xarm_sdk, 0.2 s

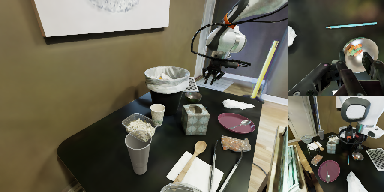R 507 -313 189, 14 6 -99, 80 58 15, 35. Camera 209 603 553, 63 -63 -46, -72 -69 -3
arm.set_servo_cartesian([506.5, -312.9, 189.2, 171.2, 2.1, 125.5])
arm.set_gripper_position(335)

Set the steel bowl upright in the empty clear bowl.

arm.set_servo_cartesian([537.3, -355.9, 135.7, 171.3, 0.4, 120.9])
